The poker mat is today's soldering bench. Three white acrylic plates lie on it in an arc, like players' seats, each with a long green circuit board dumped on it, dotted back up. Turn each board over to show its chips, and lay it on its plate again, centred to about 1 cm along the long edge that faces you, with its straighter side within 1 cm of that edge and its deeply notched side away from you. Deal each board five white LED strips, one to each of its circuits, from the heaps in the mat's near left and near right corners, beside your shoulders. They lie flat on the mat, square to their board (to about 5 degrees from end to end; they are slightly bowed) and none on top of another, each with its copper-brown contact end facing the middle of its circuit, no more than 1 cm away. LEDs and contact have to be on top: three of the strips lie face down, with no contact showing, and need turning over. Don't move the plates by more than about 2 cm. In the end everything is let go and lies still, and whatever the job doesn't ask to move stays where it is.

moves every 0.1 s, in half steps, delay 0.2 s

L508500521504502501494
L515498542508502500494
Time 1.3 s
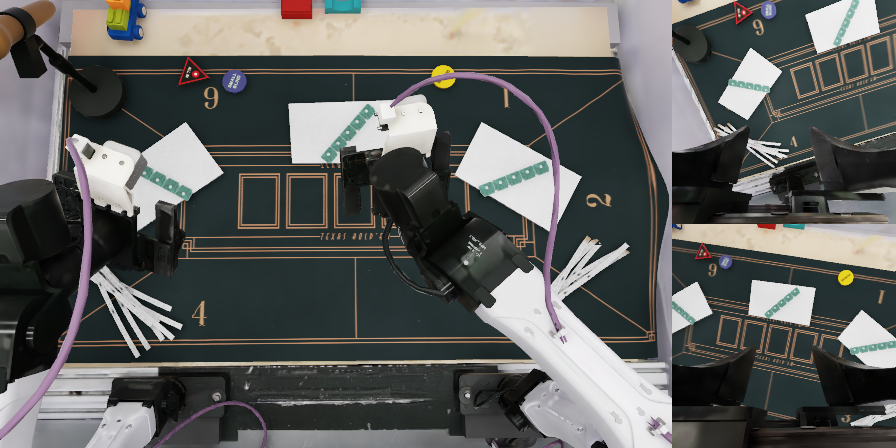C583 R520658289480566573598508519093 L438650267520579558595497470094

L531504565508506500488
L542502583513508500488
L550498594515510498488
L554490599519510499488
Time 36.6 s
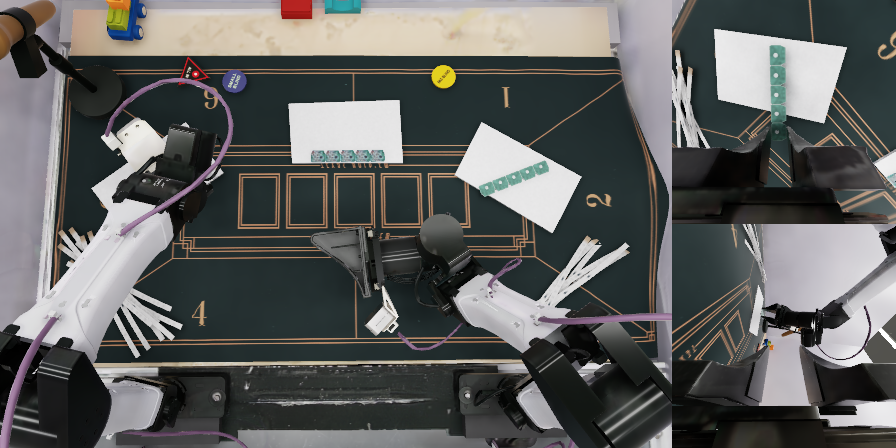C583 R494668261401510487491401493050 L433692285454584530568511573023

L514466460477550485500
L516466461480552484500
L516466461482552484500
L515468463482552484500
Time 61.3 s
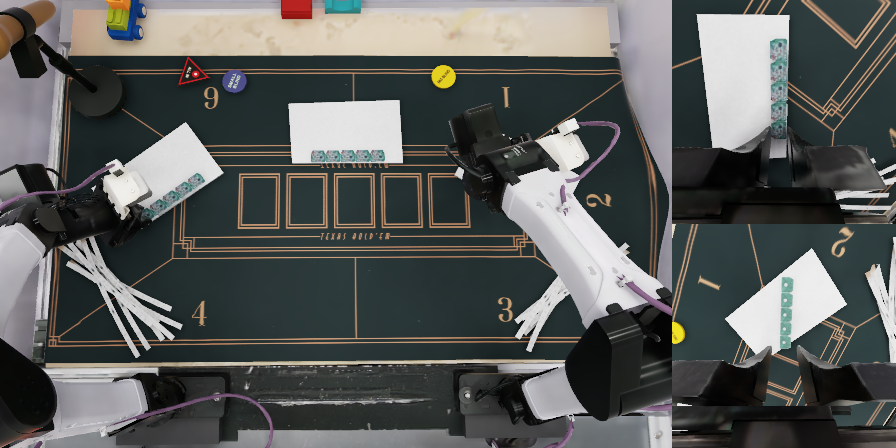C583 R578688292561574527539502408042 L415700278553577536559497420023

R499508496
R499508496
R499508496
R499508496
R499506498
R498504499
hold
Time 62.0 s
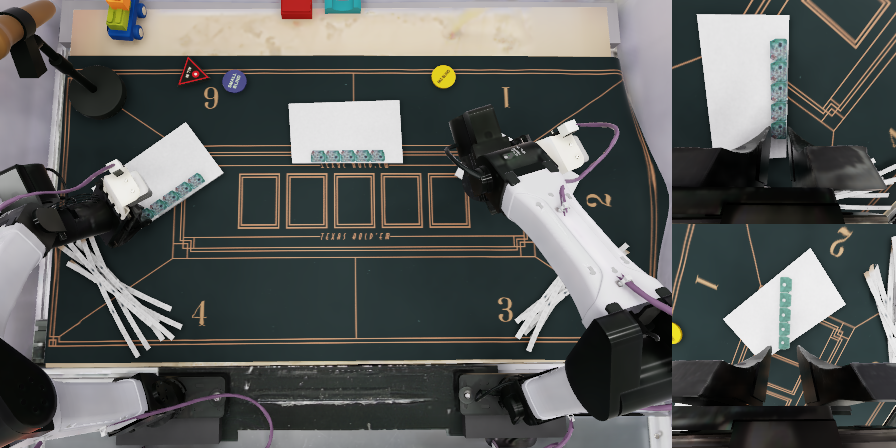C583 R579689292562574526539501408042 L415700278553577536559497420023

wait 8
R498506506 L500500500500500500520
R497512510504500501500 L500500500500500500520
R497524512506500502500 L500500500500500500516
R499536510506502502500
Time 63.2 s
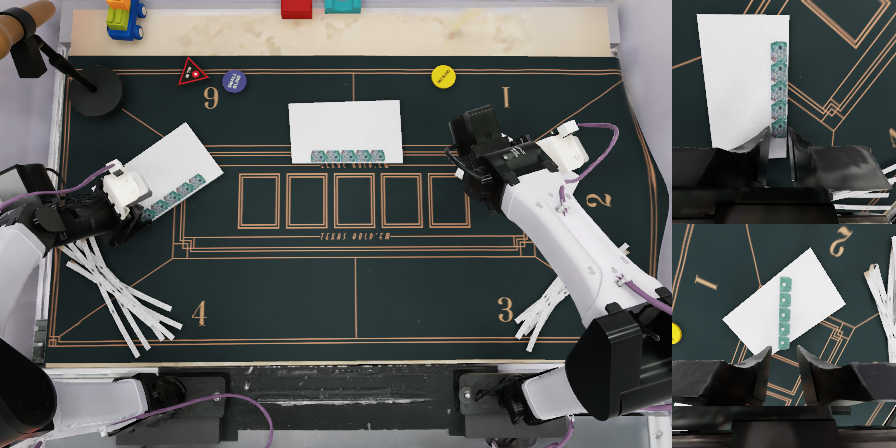C583 R579689292562574526539501408042 L415700278553577536559497420026

R503546505 L499496504
R503550503 L498492506504500501500
R504550501 L494478515509500505500
R504546499498502501500 L489466524515500506500
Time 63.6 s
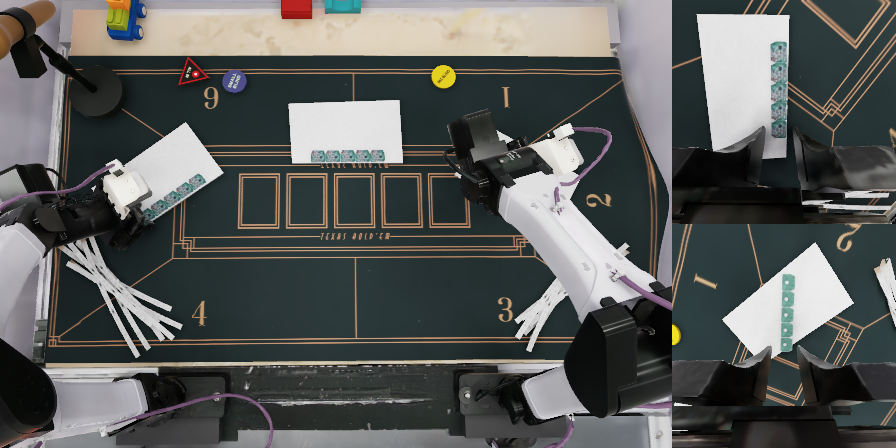C583 R579693293561574528538503408042 L415700278553577536559497420042

R502540501 L495450538523504507500
R502534501496500499500 L499434554531508509500
R501528496494500498500 L522428569539516509500
R499522496 L545426580545524509500
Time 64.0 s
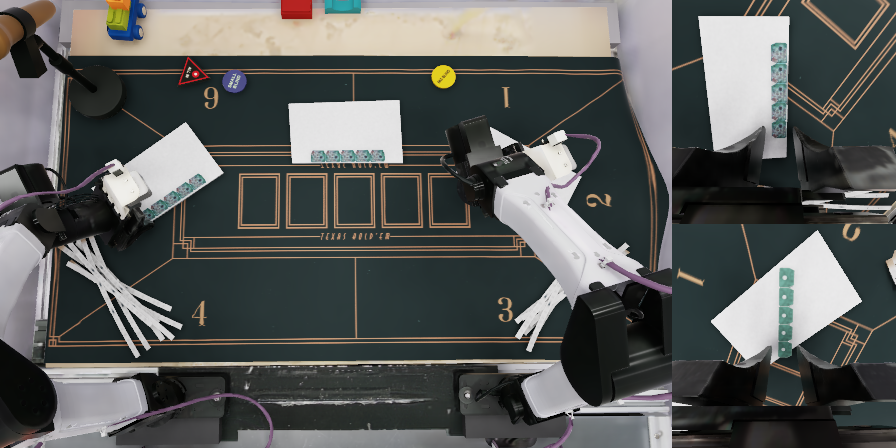C583 R579699292561574527538503407042 L415699278553576537559498420042

R499518496 L546434576543526509500
R499512498 L562440572542530506508
R499510498 L566444565542530506508
R499510498 L569446562540530505506
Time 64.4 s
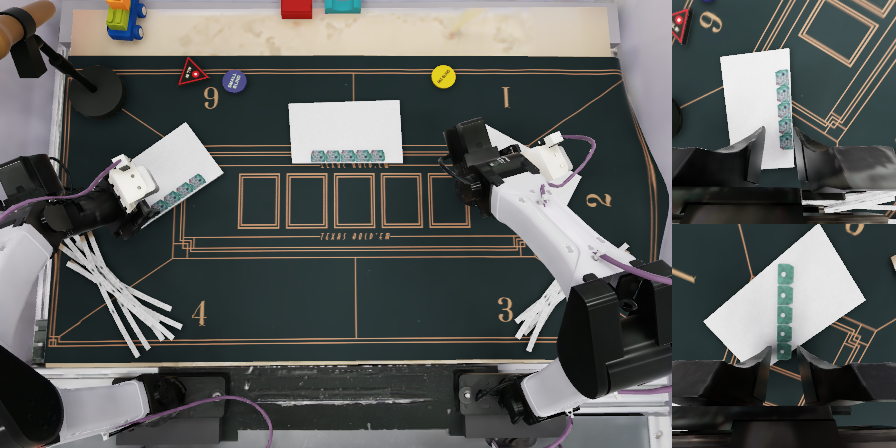C583 R580701292562574526538501407042 L420694284556572541553508415043

R499510498 L581444557543534504500
R499510496 L586446548541534502500
R499508498 L579448542539532501500
R499506498498500499494 L585448535539534501500
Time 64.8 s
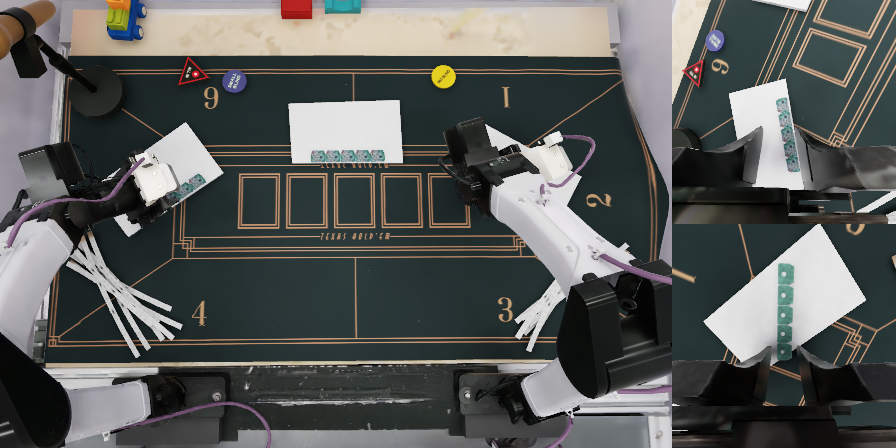C583 R580701292562574526538501407042 L430691290562567542542517411050

R501506498498500499494 L590446533540534499500
R501506496498500499488 L587448530540532499500
R501506496496500499488 L591446523540534497500
R501506498498500499488 L592442521541534495500
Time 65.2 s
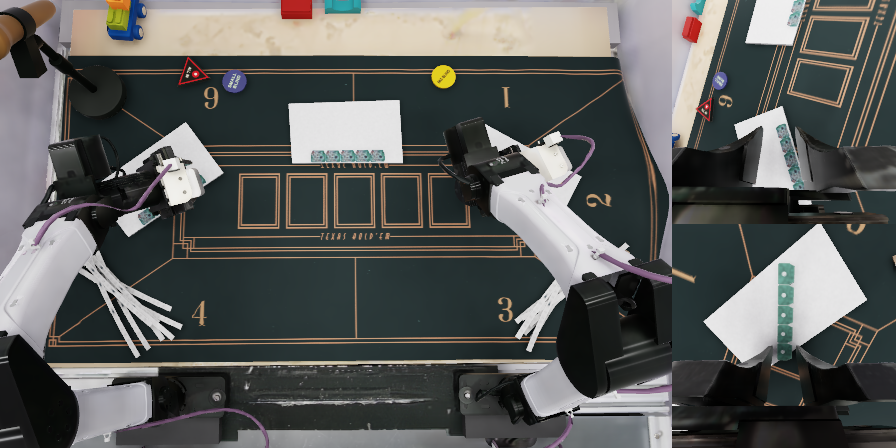C583 R580701292562574526537501407039 L441689292568562539530525408050

R499506502500500500488 L588442520540532497500
R499506502499500502488 L594440513541532495500
R498506501499500502488 L595440509542534493500
R497506503499500502488 L590440506540532493500
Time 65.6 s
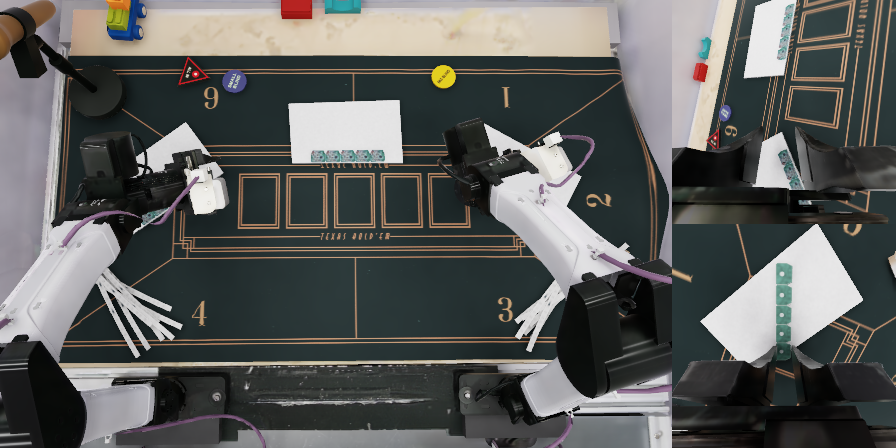C583 R580701291562574525538500407024 L455686293576555534516535408050

R497506503499500502494 L593438502540534493500
R497506503499500502494 L595438496540534491500
R498506501499500502494 L592440492538532490500
R497504503501500502504 L592438485539532488500
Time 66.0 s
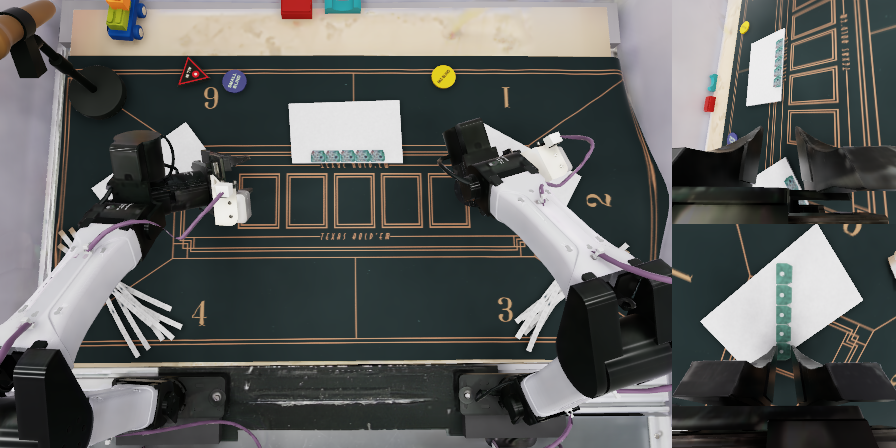C583 R580701291562574525538500407023 L468682292583549528504544410050

R496500505 L592436483539532488500
R496498505 L589434482539532488500
R496488507503500503500 L590432476539534487500
R495480509 L588434470537532486500
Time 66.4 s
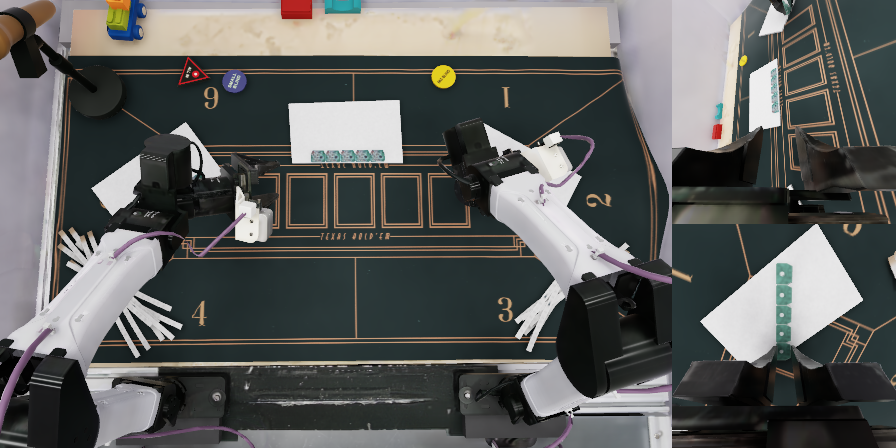C583 R580701291562574525538500407023 L481679288588543519493552415050

R495474509 L584436468536532485500
R495464509 L576440468533528487500
R496456507 L564442473531524486500
R496450507 L552446478529520488500
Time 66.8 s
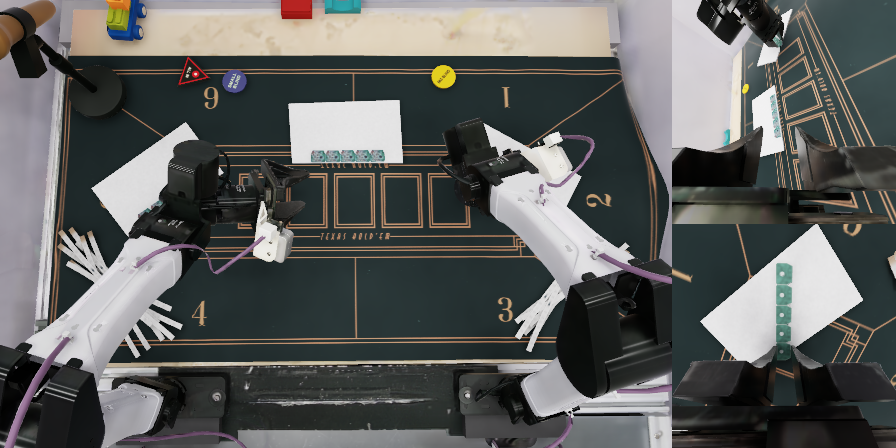C583 R580701291562574525538500407023 L493675283592537509484560422050

R498448508 L545450480526518489500
R498446508 L540452485526514491500
R499444510506500502500 L535454487525512493500
R499444510508500502500 L528458491523510494500
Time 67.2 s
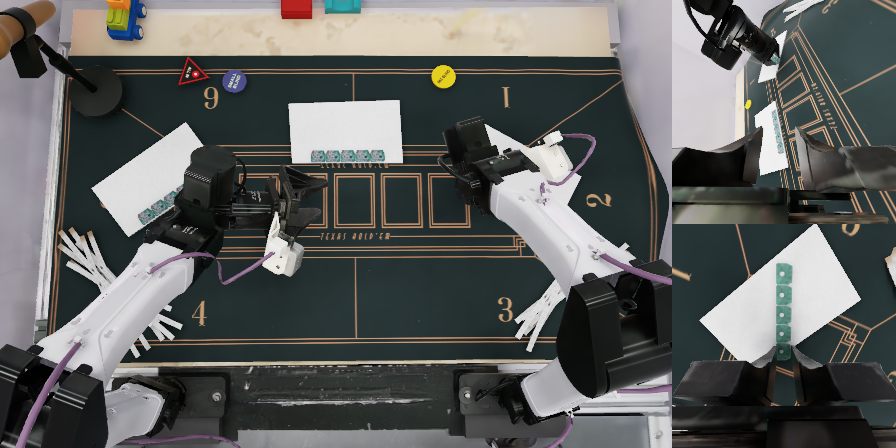C583 R580700291562575524538499407023 L499673279594533503480564426050

R498442514510500503500 L523460492521508494500
R497440516512500503500 L524464490519508493500
R497436518512500503500 L527464487518508495500
R496432522513500504500 L529466486516510494500
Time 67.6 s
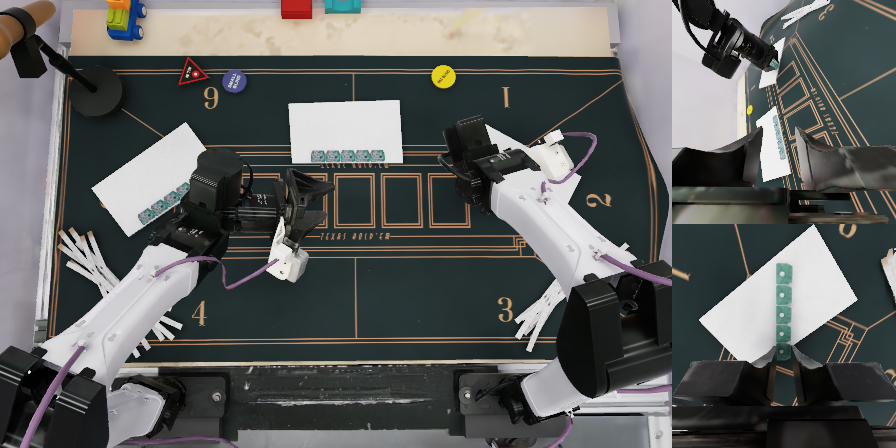C583 R580700290562575523538497407023 L501672277595532500478566429050

R496434520513500504500 L524464488516508494500
R497438516513500504500 L518464495516506494500
R498440514512500503500 L515464498516504494500
R498440514512500501500 L515466498516504494500
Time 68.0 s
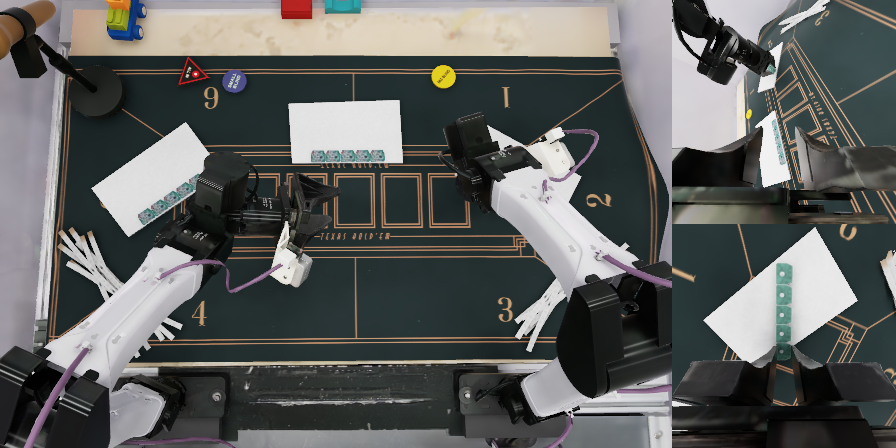C583 R579699291562575523538498407023 L503672275595532498476567429050

R498442514512500501500 L515466500516504494500
R497442516514500502500 L515466500516504494500
R498446514514500502500 L513468500516504496500
R499460510510500501500 L508478502511502497500
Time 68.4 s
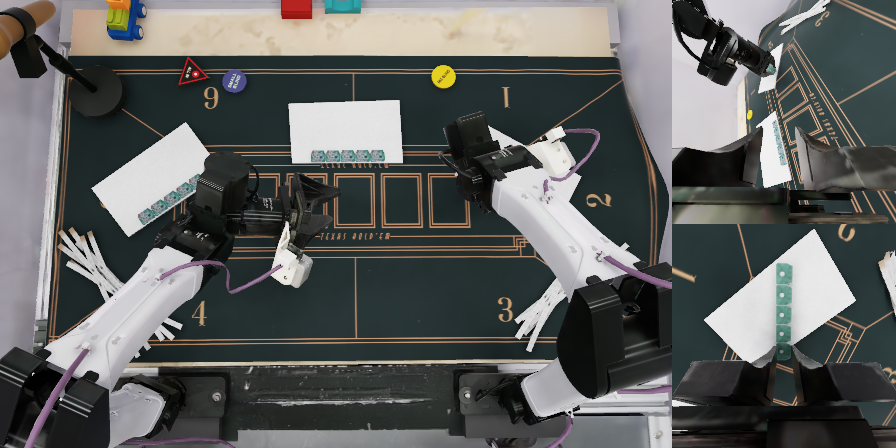C583 R579697291562575523538498407023 L504671275595531498476568430050

R501480504 L503488503507500498500
L501498504
R503508497
R503508497 L499504502
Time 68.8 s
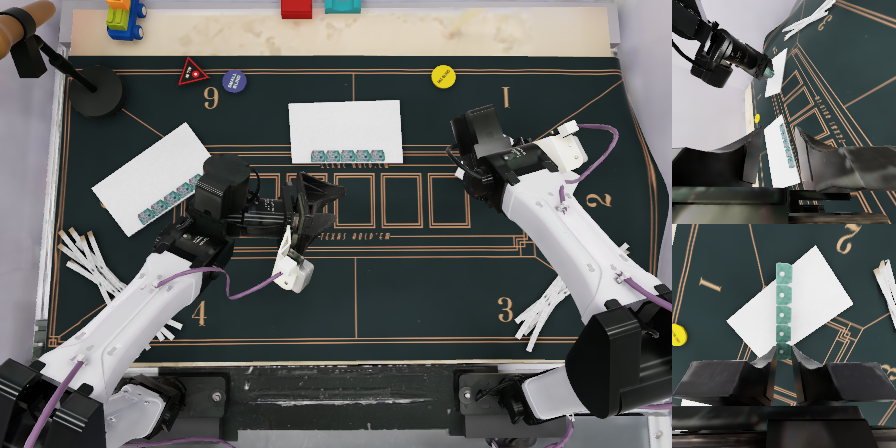C583 R579690293560575528538504407023 L505667275596529498476572435050

R502508499 L498506499
R502508499 L498506499
R502508499 L498506499
R502508499 L498506499
R502508499 L498506499
R502508499 L498506499
R502508499 L498506499
R502508499 L499504502
R500508500
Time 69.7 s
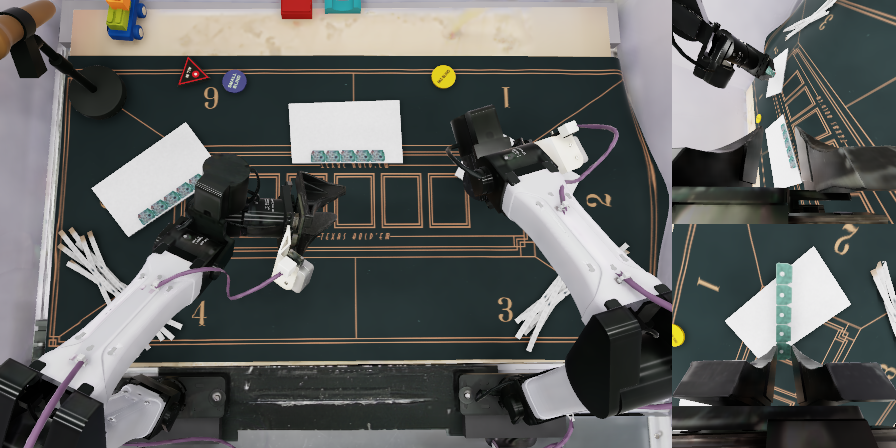C583 R579690293561574527538503407023 L505667275596529498477573436050

R500506500
hold
hold
hold
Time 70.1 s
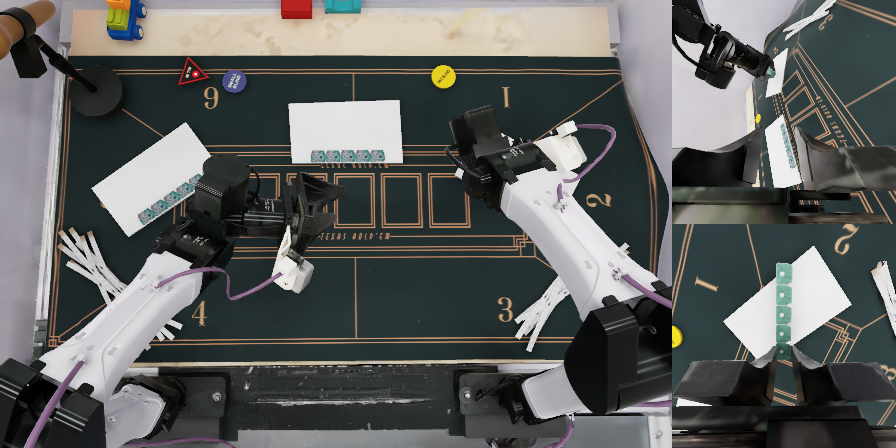C583 R579691293561574527538503407023 L505667275596529498477573435050

hold
R488502492492494506500
R477502487486488511500
R451500483478476519500
R429496479472466525500
R410486480470458531500
R392476483471454535500
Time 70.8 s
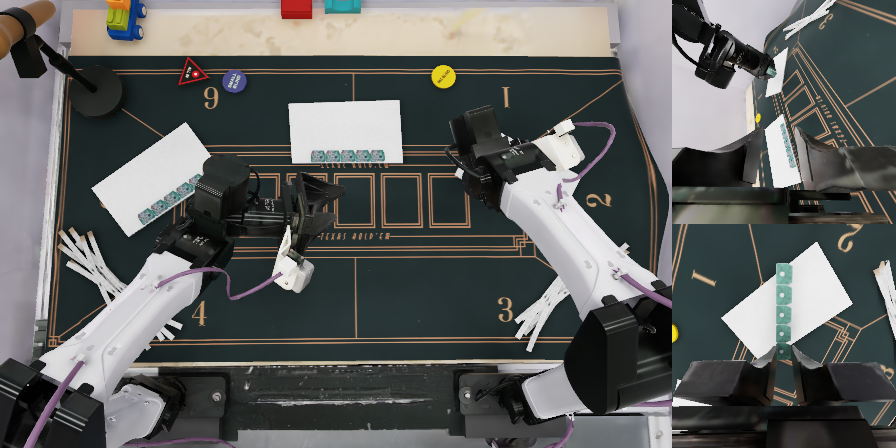C583 R578692292559577526541500409023 L505667275596529499477573435050

R386468483472450538500
R388466478472450538500
R390464470473450536500
R391462466473448536500
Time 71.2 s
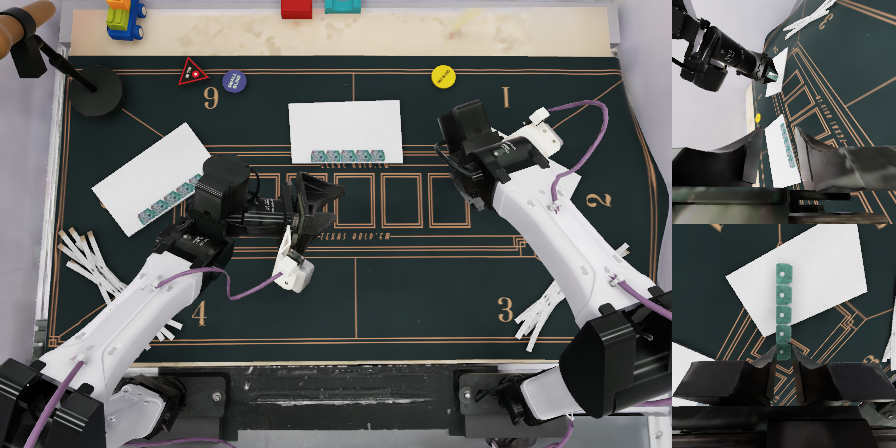C583 R566690291544586526558495419023 L505667275596529499477573435050

R390456462475448536500
R393452460475446536500
R394450456477446537500
R395448453477446537500
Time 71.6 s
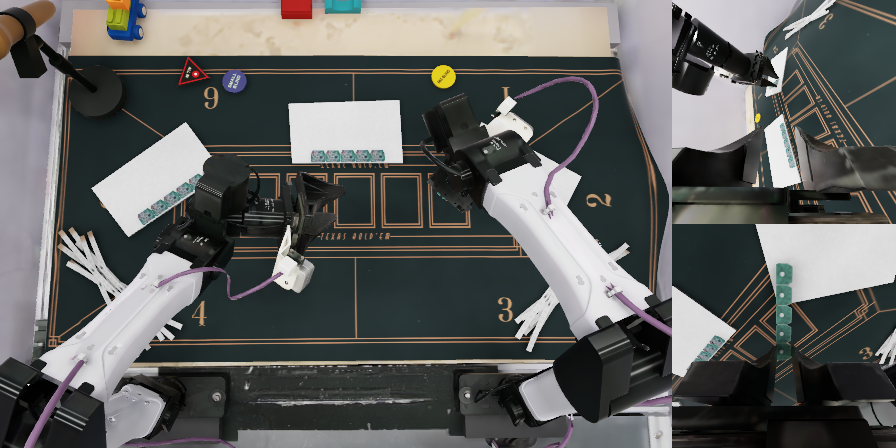C583 R555687288529592525573496431023 L505668275596529499477572435050

R396446449478446539500
R399442447478446539500
R402438444480446540500
R402434442482444541500
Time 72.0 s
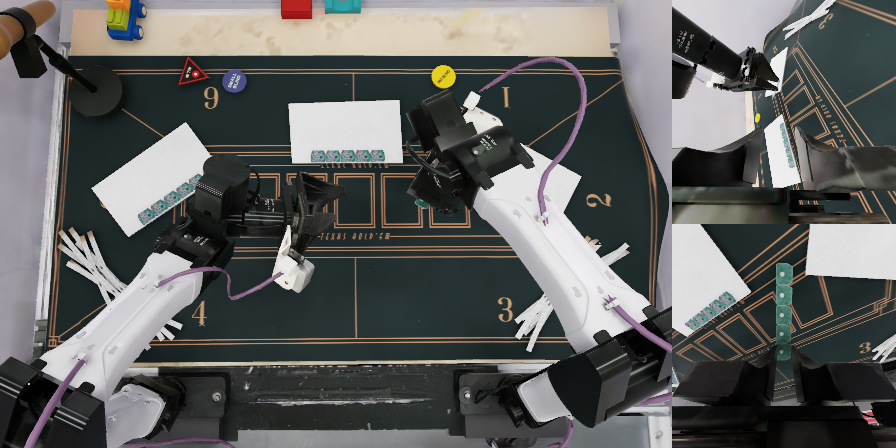C583 R541681283509598520588502452023 L505668275596530499477572435050

R406434437482444539500
R406432435484444539500
R412430437486448540500
R418430438487450538500
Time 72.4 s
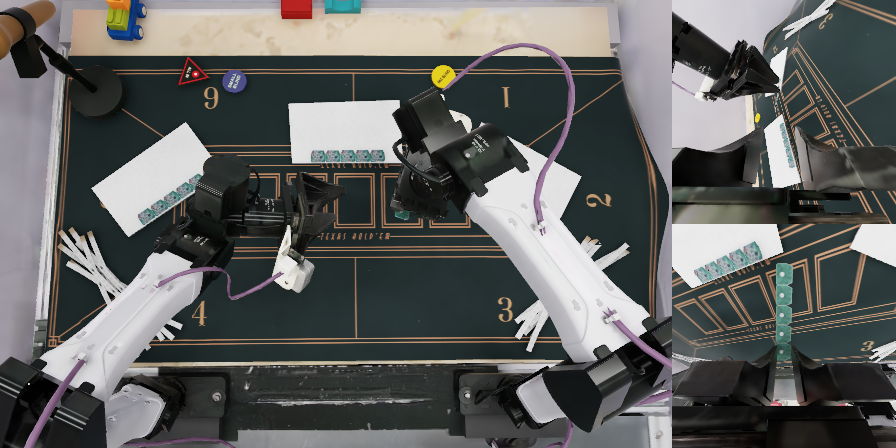C583 R530674277492599513596511473023 L505668275596530499477572435050

R432438453490462533500
R446446465495472526500
R459462476496482520500
R470470481496488515500
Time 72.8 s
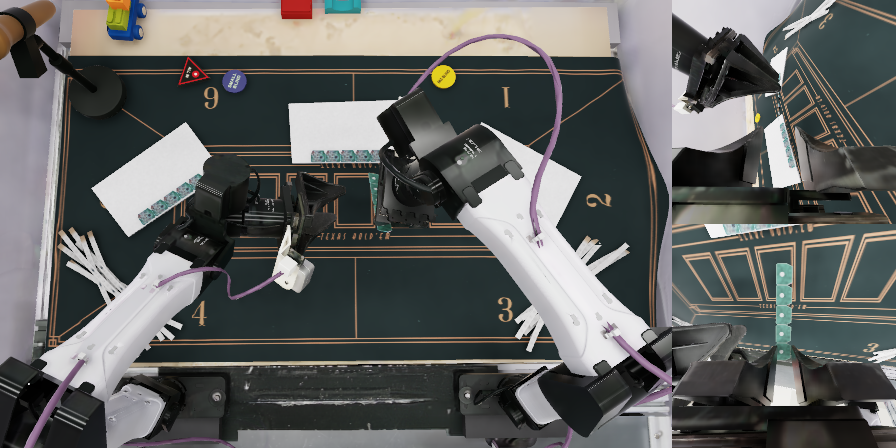C583 R522668272479597507597522491023 L505668275596530499477572435050

R473474484496490515500
R473474484497490516500
R473474486498492514500
R475476486498492514500
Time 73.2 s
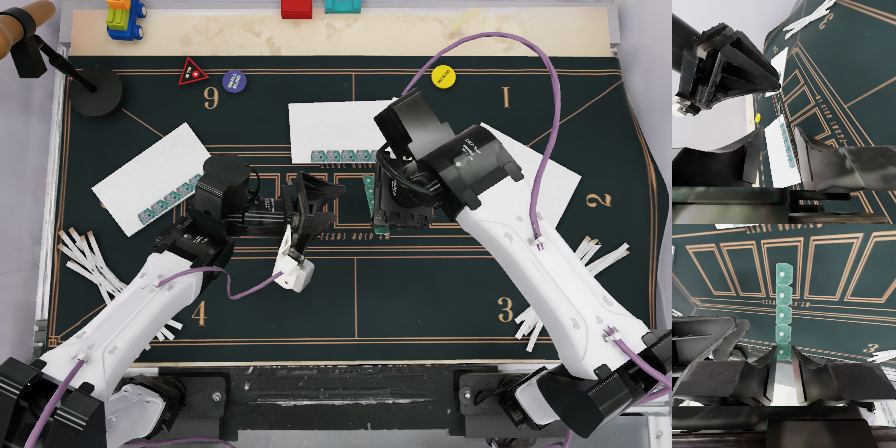C583 R521667271477597506597523493023 L505667275596529499477572435050

R476476489498492514500
R482482491499494510500
R492488493498496506500
R497492495
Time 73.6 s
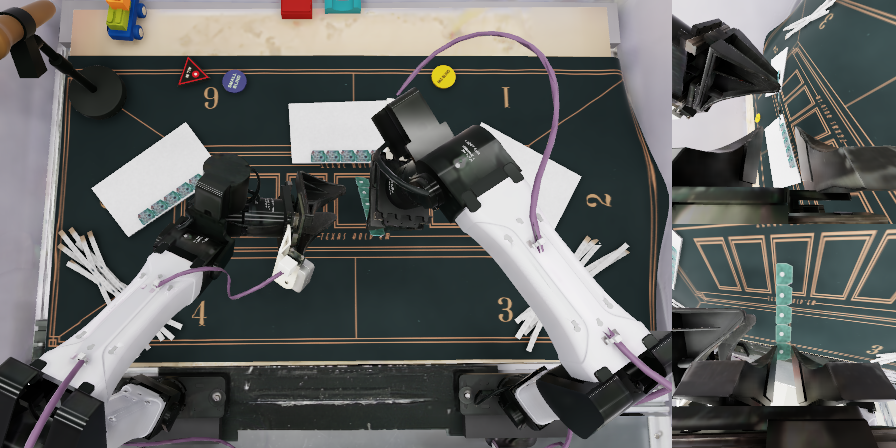C583 R518665270473596505596527496023 L505668275596529499477572435050

R501494498
hold
hold
hold
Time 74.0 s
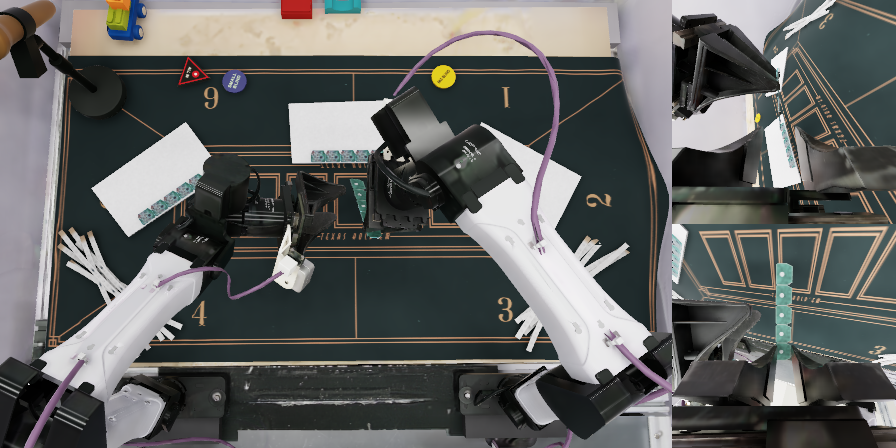C583 R517664269471596503596529497023 L505668275596529499477572435050

hold
L507498504502498501500
L516498511502496499500
L535502510
L545504511
L545502511505496497500
L536498511506496495500
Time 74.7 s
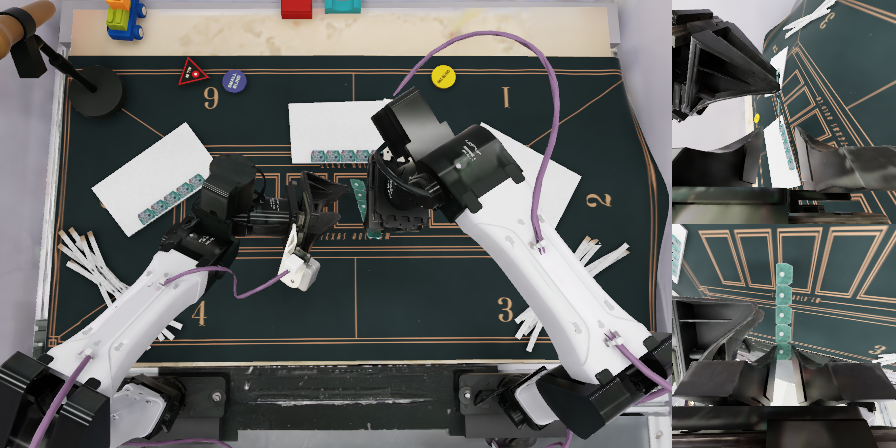C583 R517664269471596503596529497023 L508669276595530499477571434050

L528494512506496495500
L524494509506498495500
L522494509505498497500
L523494507505498497500
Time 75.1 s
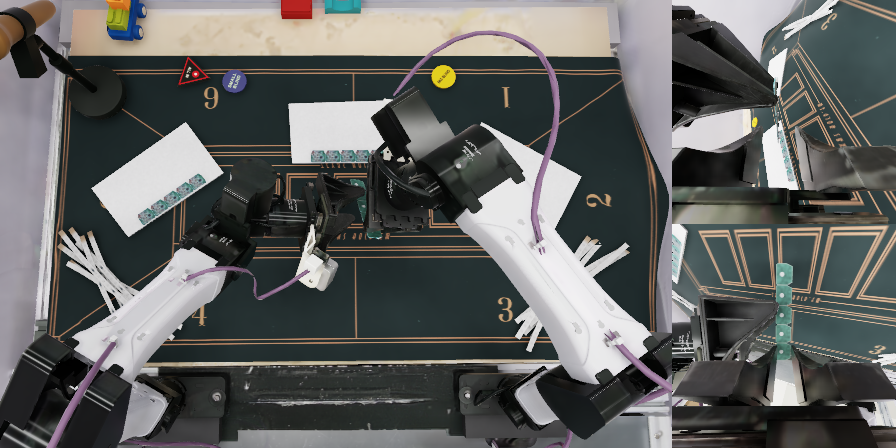C583 R517664269471596503596529497023 L513671275595530499477571434050

L517492507505498497500
L514496502505500497500
L513498500505502497500
L511498499
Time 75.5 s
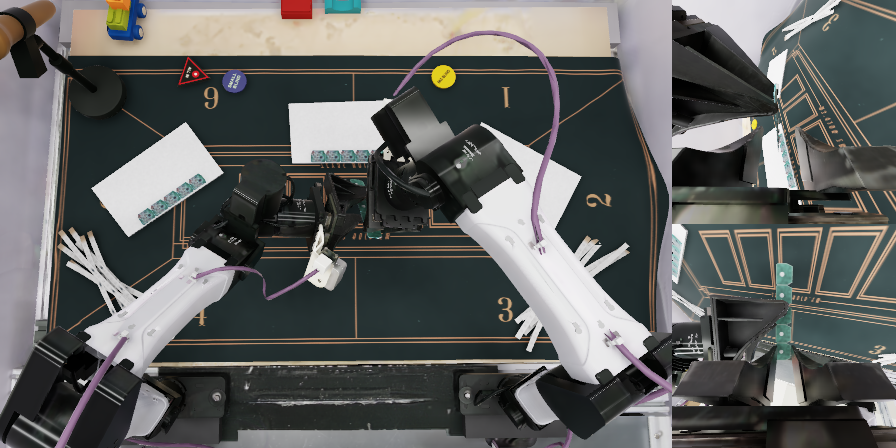C583 R517664269471596503596529497023 L516671276595530498477571434050

L510496501505502497494
L507492504505500497494
L505490504505500497488
L505490504505500497488
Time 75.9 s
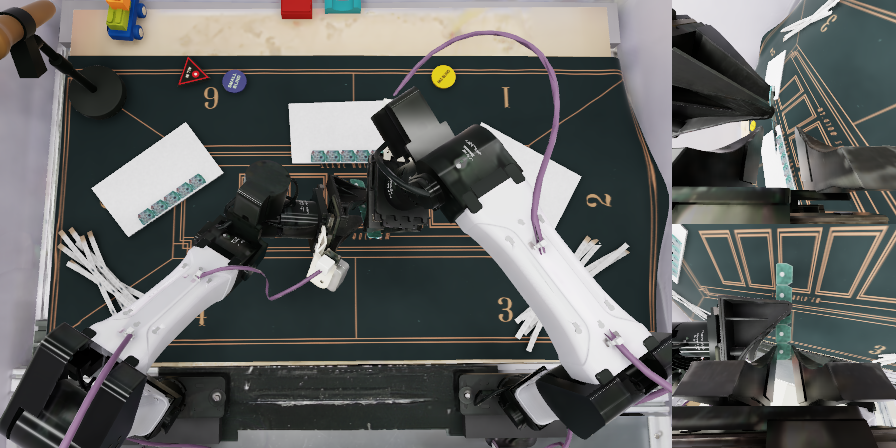C583 R517664269471596503596529497023 L517672275595530497476571433047

L503490503505500497488
L503492503505500497488
L503492503504500499488
L501496502502500499488
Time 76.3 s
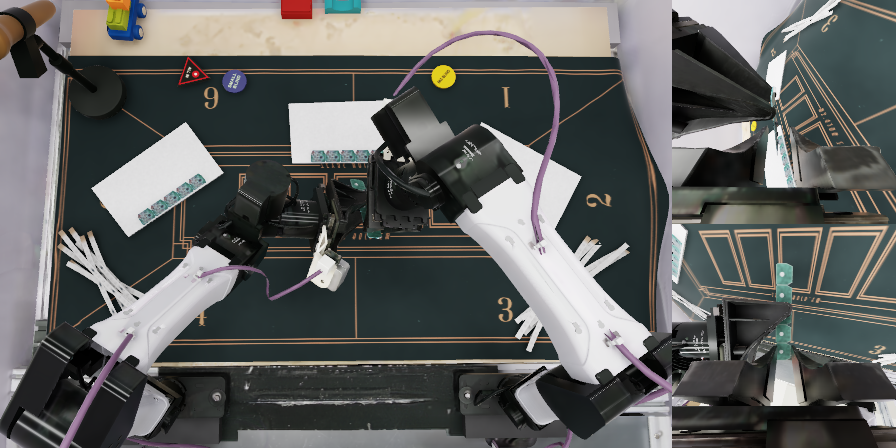C583 R517664269471596503596529497023 L517672275595530498476571434031

L500496500502500501488
L500498500500500500489
L498500499500500500491
L498500499500500500494
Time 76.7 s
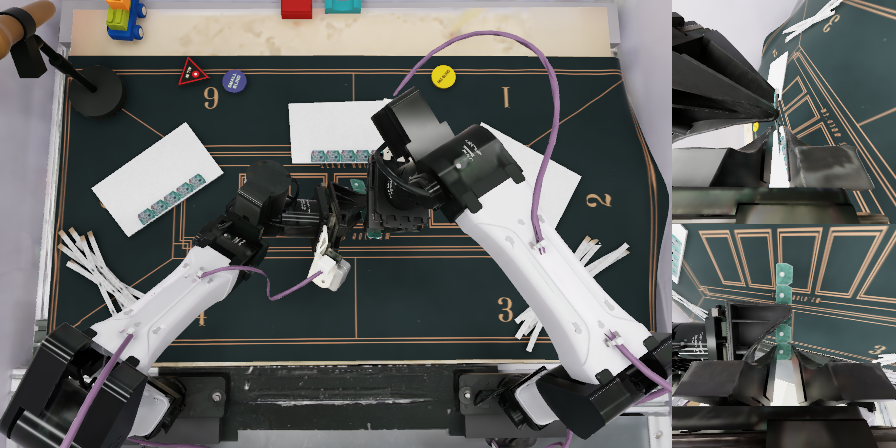C583 R517664269471596503596529497023 L518671276596529498477572435014

L498500499500500500495
hold
hold
hold
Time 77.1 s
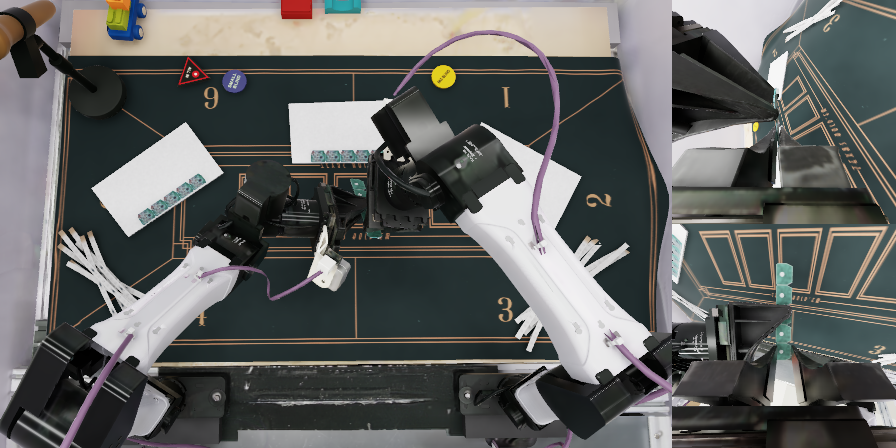C583 R517664269471596503596529497023 L518671276596529498477572435004

L500500500500500500504
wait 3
R500500500500502500520
R500500500500502500520
R500500500500500500516
hold
hold
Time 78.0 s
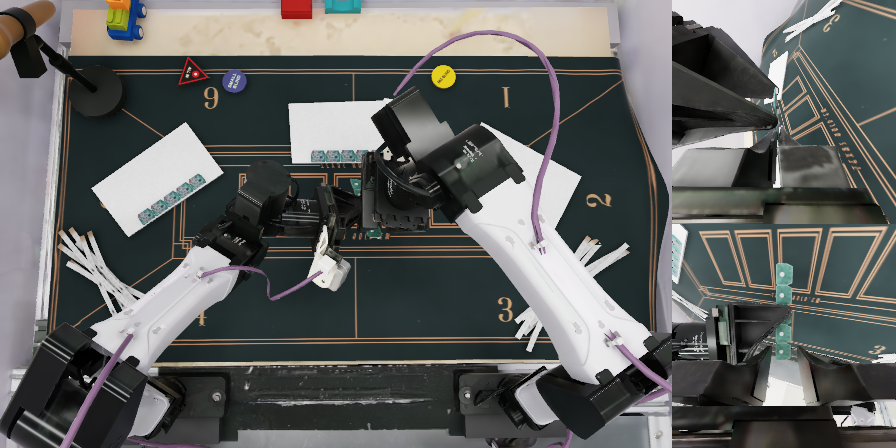C583 R517664269471596503596529497042 L518671276596529498477572435004

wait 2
R507492490496500499500
R515482477490498497500
R525460470488496497500
R534438468488494497500
R547432474492494500500
R559438478494494500500
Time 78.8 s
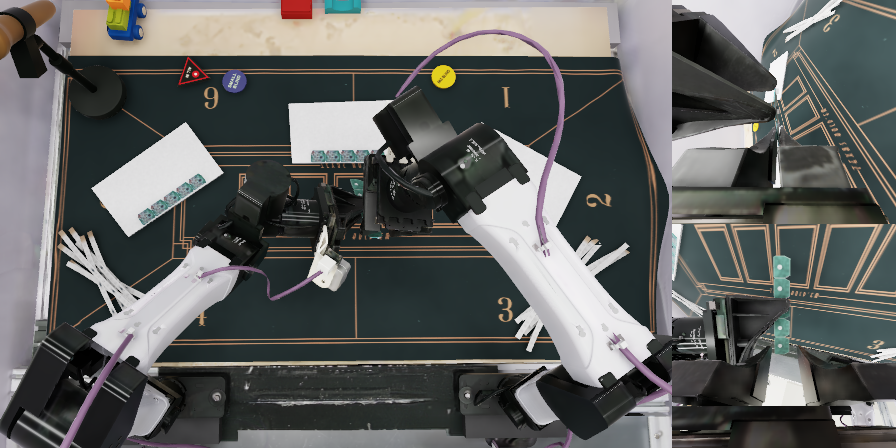C583 R519661267472596501596528497043 L518671276596529498477572435004

R555462483492496498500
R548480491494498498500 L500500500479494500500
R536492498496500499500 L500500500458488500500
R527500500 L500500500416476502500
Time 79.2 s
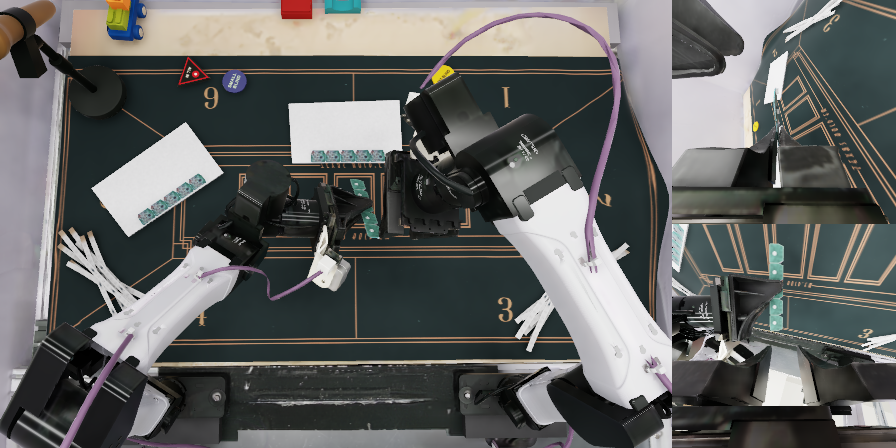C583 R525651266471596501596529497043 L518671276596529498477572435004

R517502499 L500500500382466503500
R512504495 L499504498357460504500
R508508494494496500500 L496516491340456505500
R508508494494496500500 L493522488332456505500
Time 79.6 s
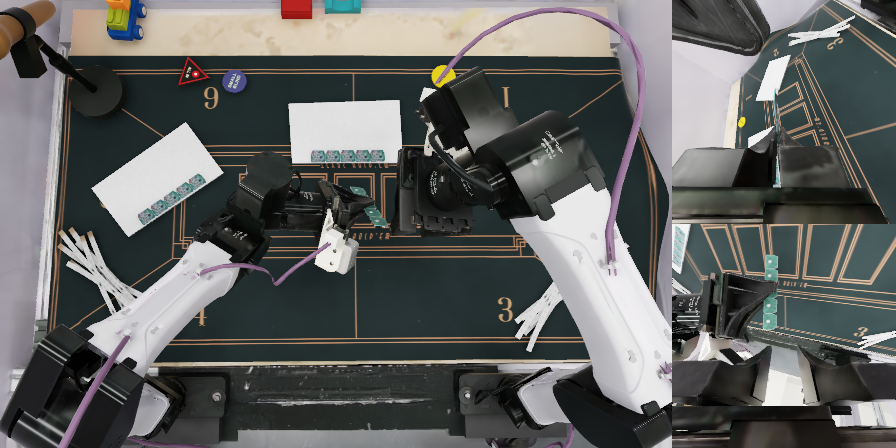C583 R528649266471596502596529496043 L519669276596528499485548413004

R506508493494498500500 L489520488330454504500
R506508495 L489512488330454504500
R504508495 L491506489330454502500
R503508497 L495500490331456501500
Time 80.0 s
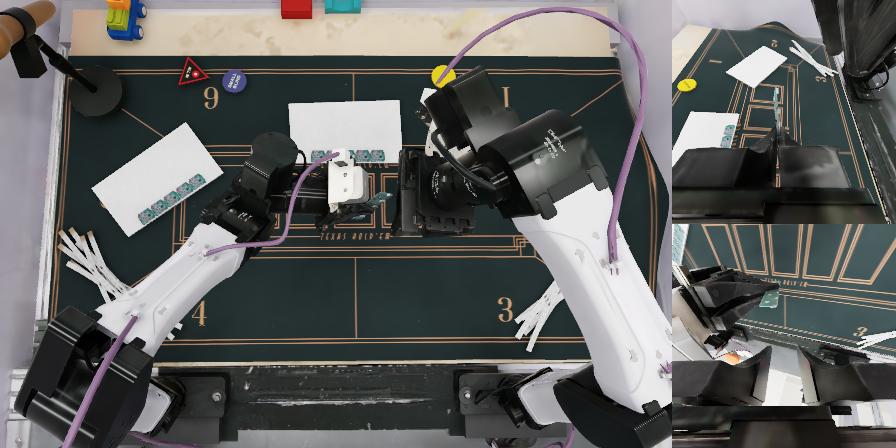C583 R528649266471596501596529497043 L519671276596529499503487401004

R503508497 L495498490333456501500
R494508500499502498515 L495496494334456499500
R482508503501504498515 L497492497335454500500
R474508505500504500510 L496488501357460498500
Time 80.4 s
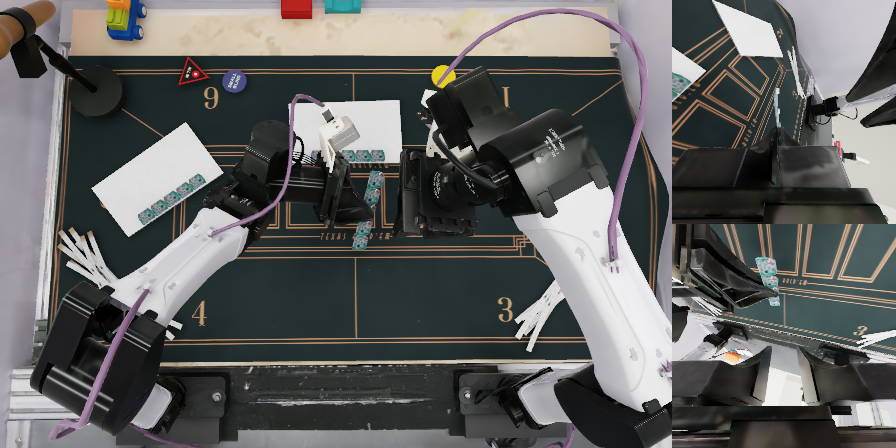C583 R529650266471596500596529497045 L519673275595530499526417450004

R469510507 L495490503382466499500
R464510508 L494494500405474497500
R460510509 L490504497421480498500
R461512513 L489512495432484499500
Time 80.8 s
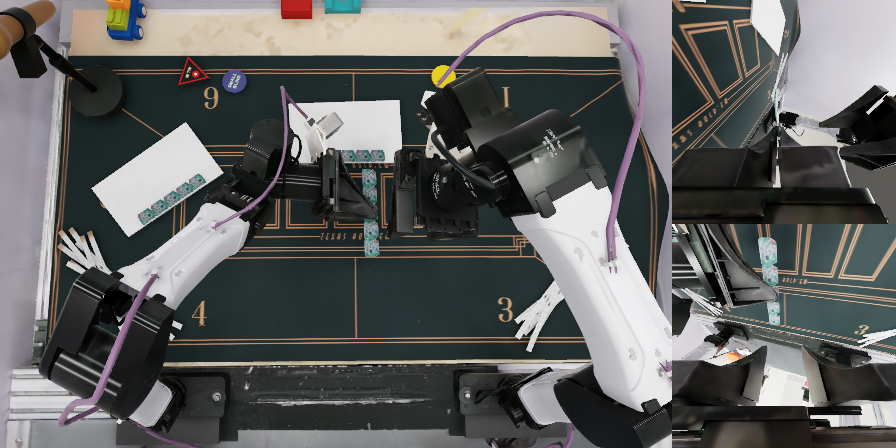C583 R528650265471596499596529496057 L519671275595530499530406515004

R460512515502502499500 L487516494431484501500
R461510518 L487516496429482500500
R464506517506500500500 L487516496440484499500
R470504516 L487516496456490500500
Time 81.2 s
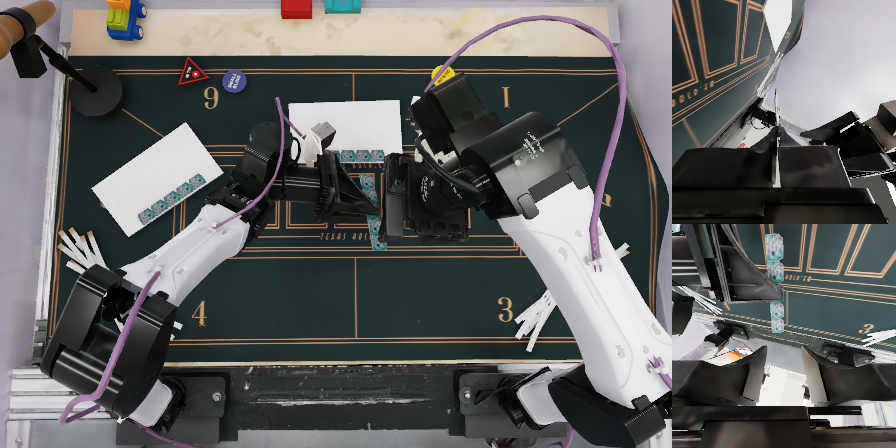C583 R525651264471596497596528496057 L520670275596529498527415546004

R476504518 L488514497473494498500
R477504520506504502500 L488514497484498499500
R480506519 L487516496488500499500
R480504519 L487518494490500499500
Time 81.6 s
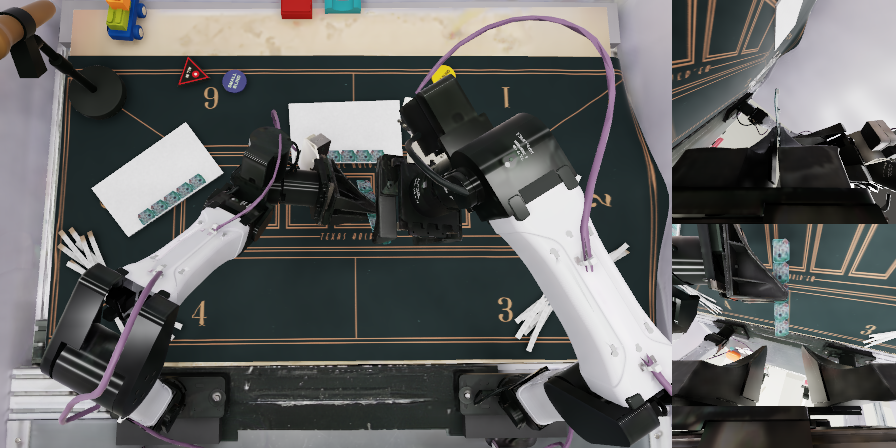C583 R524651264471596497596529497057 L520669275596529499524425562004

R482504518 L487518494492502500500
R486502511 L489518495494502500500
R494502507 L493512496
L495506494
